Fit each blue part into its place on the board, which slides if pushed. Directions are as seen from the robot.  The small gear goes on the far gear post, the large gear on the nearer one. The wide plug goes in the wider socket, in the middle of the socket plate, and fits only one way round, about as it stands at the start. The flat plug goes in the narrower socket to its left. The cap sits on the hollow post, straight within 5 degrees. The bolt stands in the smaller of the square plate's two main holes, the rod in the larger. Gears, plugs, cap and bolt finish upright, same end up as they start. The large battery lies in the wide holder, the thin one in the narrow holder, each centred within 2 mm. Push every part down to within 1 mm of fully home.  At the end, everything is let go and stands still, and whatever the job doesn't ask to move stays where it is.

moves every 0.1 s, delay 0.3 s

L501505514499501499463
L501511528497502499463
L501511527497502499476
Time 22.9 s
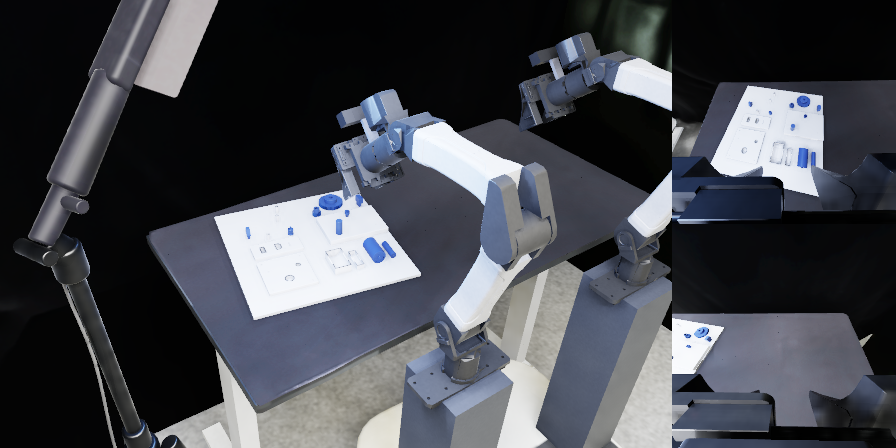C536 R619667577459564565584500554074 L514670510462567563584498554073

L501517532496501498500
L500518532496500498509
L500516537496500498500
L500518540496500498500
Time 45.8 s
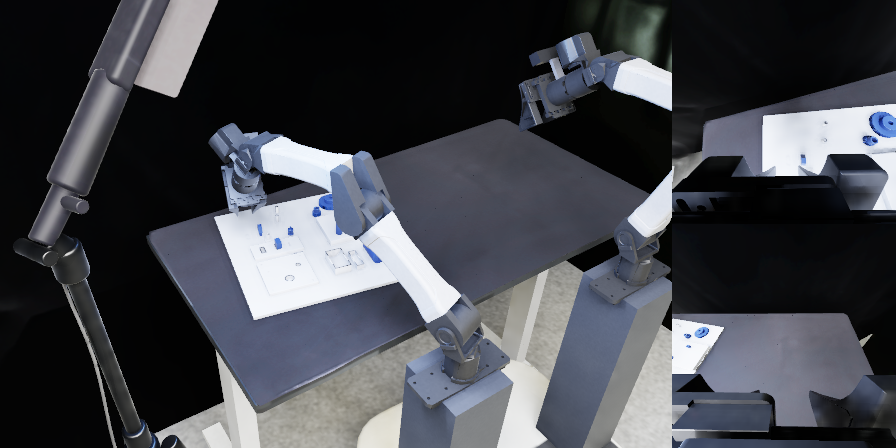C536 R619666577459564565584500554074 L452704540482577562596500528033

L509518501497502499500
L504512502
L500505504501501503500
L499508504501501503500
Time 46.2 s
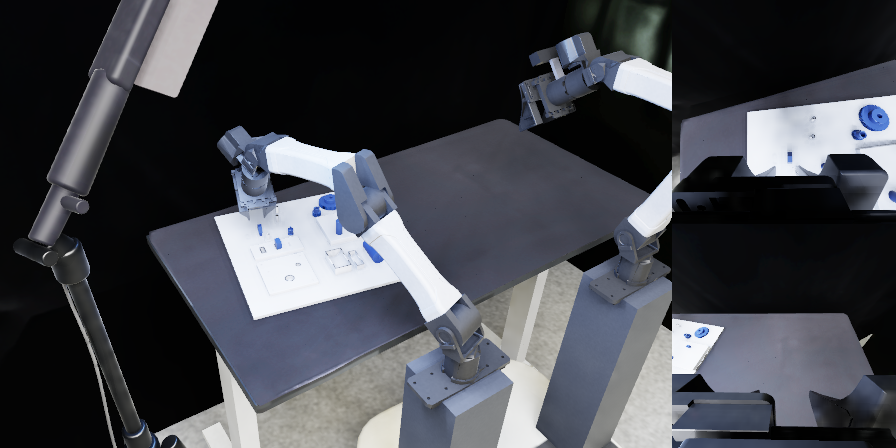C536 R619666577459564565584500554074 L456709539487580559596497526033

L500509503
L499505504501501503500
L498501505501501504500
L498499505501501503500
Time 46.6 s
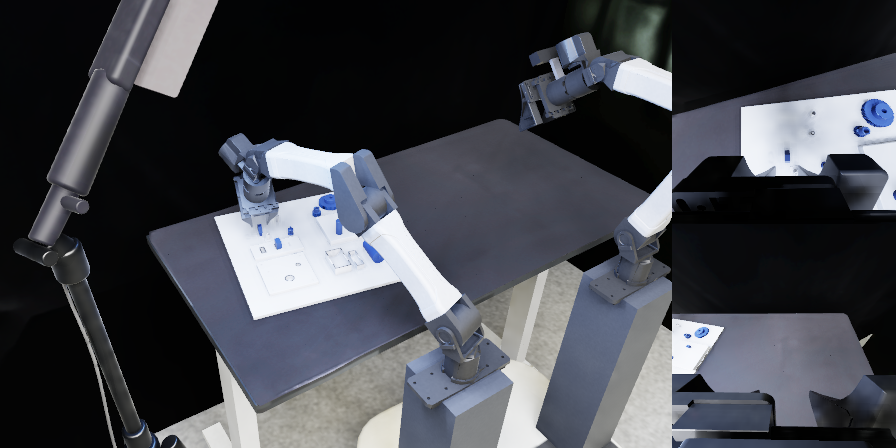C536 R619666577459564565584500554074 L457712539487580558596497526033

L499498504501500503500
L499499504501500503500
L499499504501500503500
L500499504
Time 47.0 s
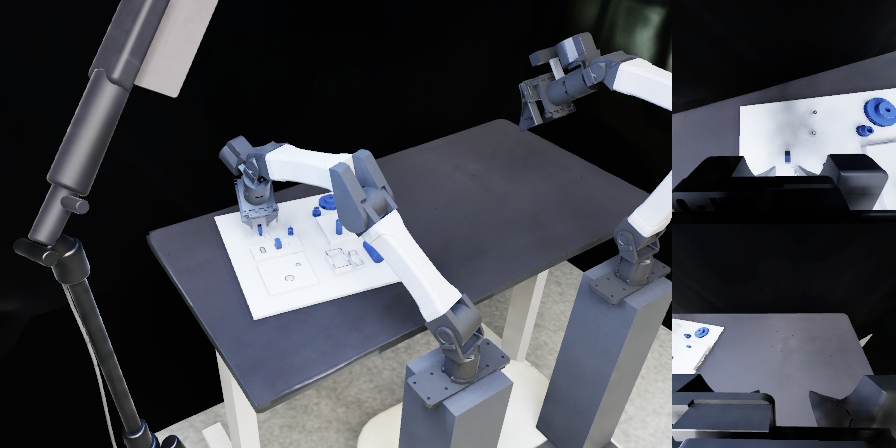C536 R619666577459564565584500554074 L456713540487580559597497526033

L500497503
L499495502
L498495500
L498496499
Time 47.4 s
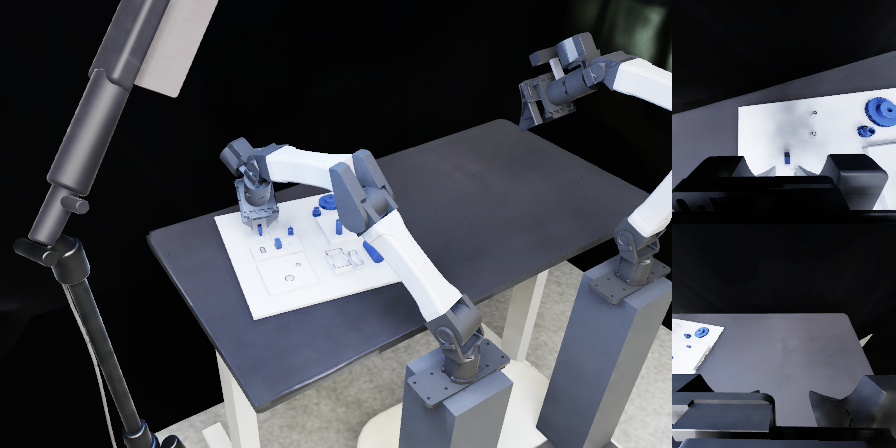C536 R619666577459564565584500554074 L457714540487580559597498525033

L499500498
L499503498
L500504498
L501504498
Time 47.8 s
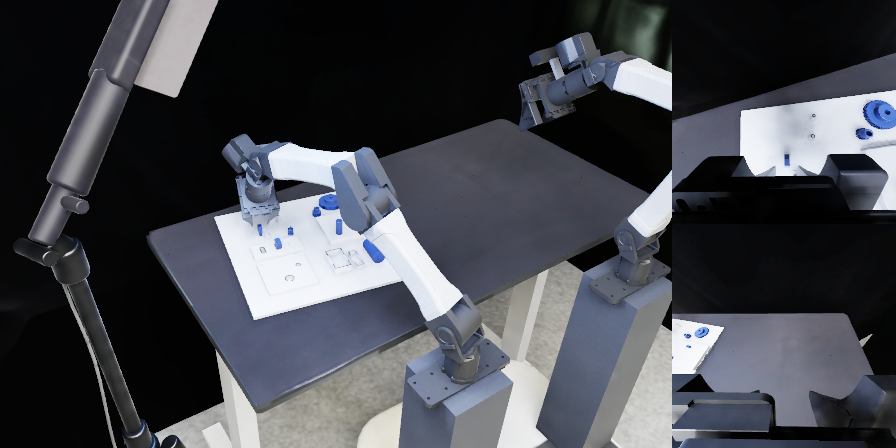C536 R619666577459564565584500554074 L456712541484578560597500525033

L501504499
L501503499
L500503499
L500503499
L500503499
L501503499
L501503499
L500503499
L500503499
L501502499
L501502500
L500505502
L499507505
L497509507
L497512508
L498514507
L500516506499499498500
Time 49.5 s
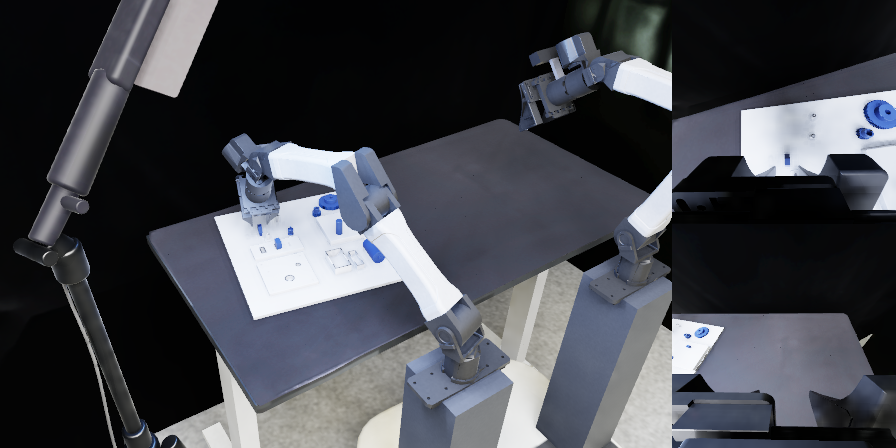C536 R619666577459564565584500554074 L455712542484578560597500525033

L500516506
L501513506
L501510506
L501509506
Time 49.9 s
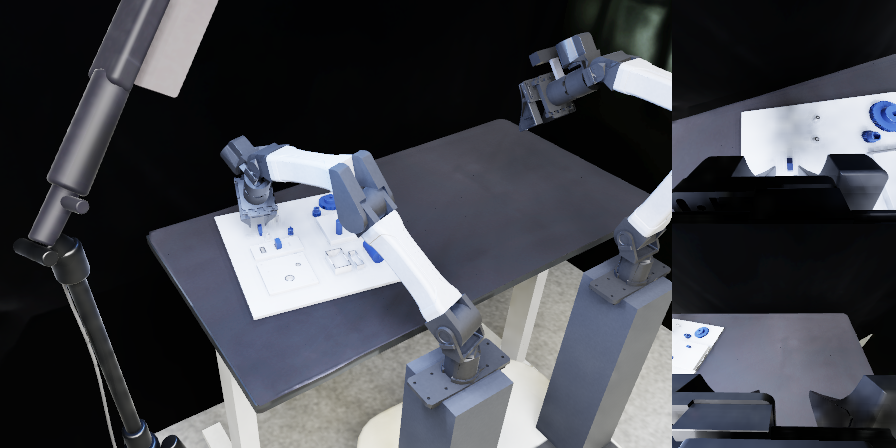C536 R619666577459564565584500554074 L455715542484579559597500526033

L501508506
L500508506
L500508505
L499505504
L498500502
